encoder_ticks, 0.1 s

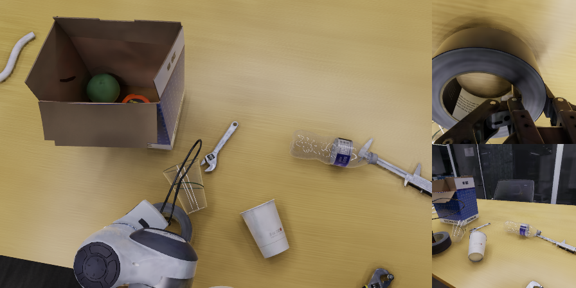R joints 22 8 29 -142 -41 156 76, 318 407 39, 27 6 -96, -20 98 0, 27. Camera 219 216 989, 33 7 -94, 21 -98 0
2304,2136,2382,430,1580,3827,2915,27

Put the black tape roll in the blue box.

2293,2038,2418,424,1770,3773,2760,0
